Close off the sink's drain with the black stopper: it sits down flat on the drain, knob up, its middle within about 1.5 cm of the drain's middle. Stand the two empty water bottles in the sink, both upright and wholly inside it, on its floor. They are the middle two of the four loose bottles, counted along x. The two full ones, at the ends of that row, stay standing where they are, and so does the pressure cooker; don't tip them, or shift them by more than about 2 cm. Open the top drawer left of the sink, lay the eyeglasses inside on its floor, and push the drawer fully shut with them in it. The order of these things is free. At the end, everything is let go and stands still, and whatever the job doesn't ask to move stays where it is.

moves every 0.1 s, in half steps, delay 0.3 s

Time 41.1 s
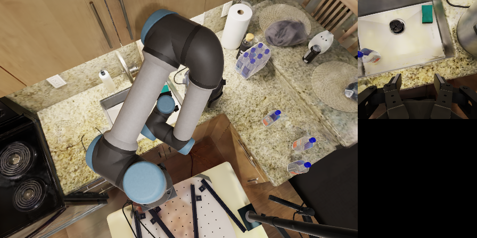C570 R487761355493596526597500524055

R636394498497530499500
R604418498498522501500
R571442498500516500500
R541466497500508500500
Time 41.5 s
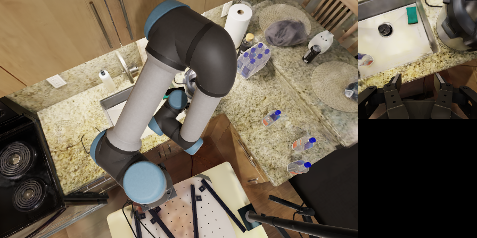C570 R502750356497596526599500513055

R521480500
R511490501
R506494500
R503496501
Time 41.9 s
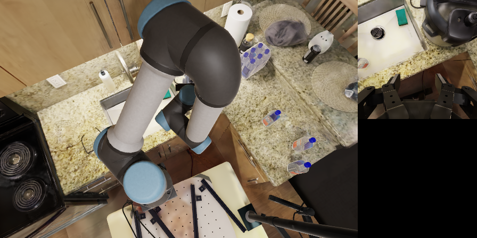C570 R510744355498597526600500507059

hold
hold
hold
hold
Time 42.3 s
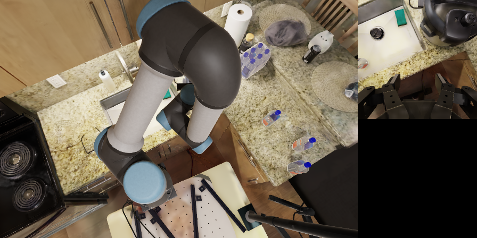C570 R511743355498597526600500507059

hold
R505502503
R525508511500506500500
R558518523500512500500
R599530540500520500500
R643544553500526500500
R688554562500534500500
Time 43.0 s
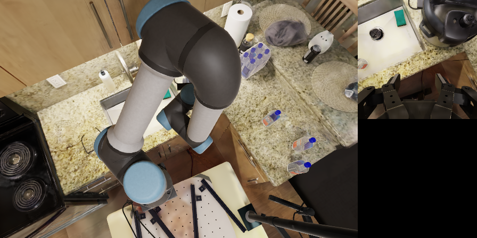C570 R512743356499596526600500506059

R729564565500540500500
R688552549498534501500
R716558544500538500500
R745562537500544500500
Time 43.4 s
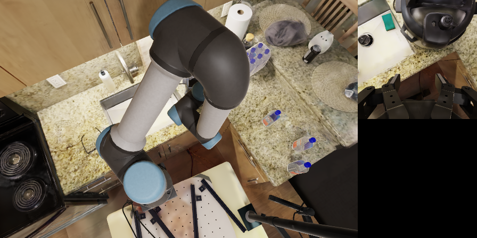C570 R530748363502596527600500494059

R701552526500536500500
R739558520500542500500
R773562505500548500500
R723552500500538500500
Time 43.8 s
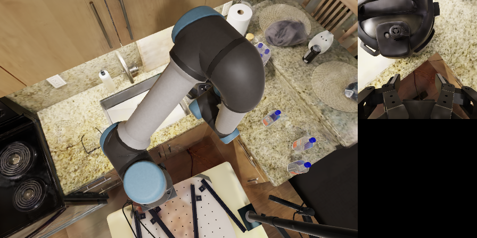C570 R557755369507596526598499478059

R758556485500546500500
R783558466500550500500
R729548467500542500500
R756550445500546500500
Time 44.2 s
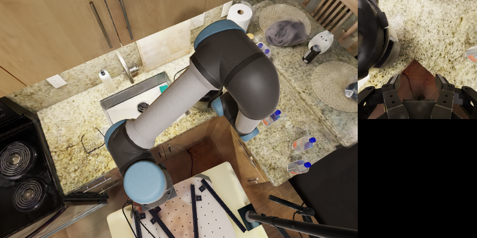C570 R586761371511596525592499462059

R772550423502550499500
R718542432500540500500
R738542411502546499500
R744542390502548499500
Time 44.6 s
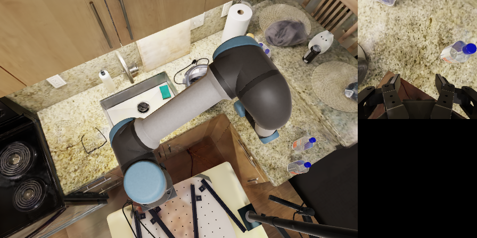C570 R616766367516596523583499445059

R693534407502540499500
R701534387502542499500
R699532373502544499500
R702530357502546499500
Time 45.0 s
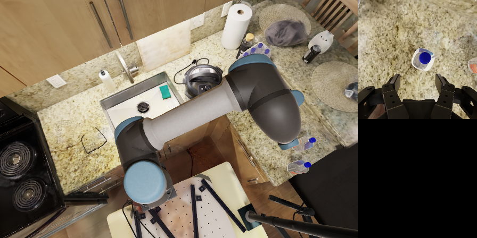C570 R645771356521596520572499430059

R697528349502546499500
R676526349502542499500
R649522362502538499500
R616518383500530500500
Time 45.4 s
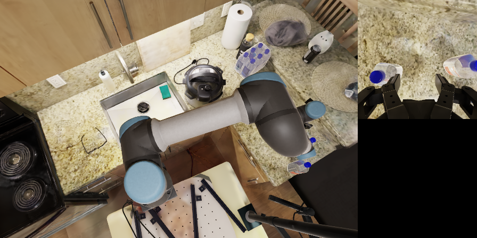C570 R669774342525595517558500419059

R581514411500522500500
R548512440500514500500
R526510464501508502500
R512510479
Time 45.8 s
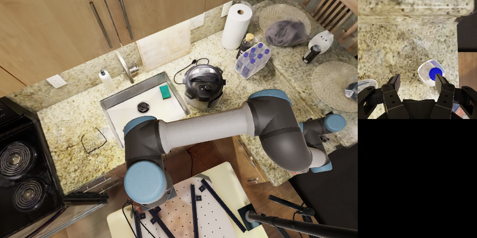C570 R685775328528595514547500412059

R505508488
R499508492
R498508494
R498508494
